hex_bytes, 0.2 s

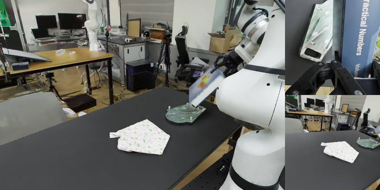R 385 308 950, -62 76 18, -74 -64 19, 44. Camera 580, 0 41 91, 100 0 0

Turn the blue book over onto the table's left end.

86192288A87A87B744F2E
